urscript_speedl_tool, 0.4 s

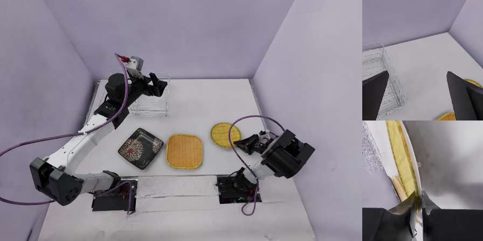R 331 815 350, -53 55 65, 36 84 -41, 6. L -98 490 500, 53 5 84, 82 -26 -51, 88. Camera 852, 2 85 52, 100 -2 0

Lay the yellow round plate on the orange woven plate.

speedl(in_tool([0.002, 0.001, 0.000, -0.01, 0.01, 0.00]), a=5) # right
rq_move(255) # right
speedl(in_tool([0.000, 0.000, 0.000, 0.00, 0.00, 0.00]), a=5) # left
rq_move(0) # left
